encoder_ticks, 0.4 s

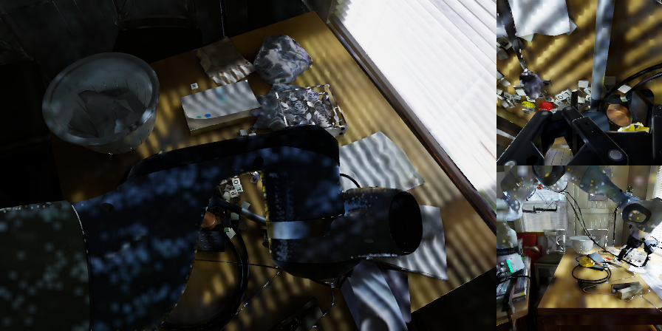R joints -33 50 5 -74 21 107 -147, 628 -249 92, -2 49 -87, -95 -28 -13, 63. Camera 439 -352 749, 34 30 -89, 65 -76 -1
1669,2620,2099,1202,2292,3266,378,63

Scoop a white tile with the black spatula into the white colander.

1680,2631,2103,1163,2300,3320,368,52
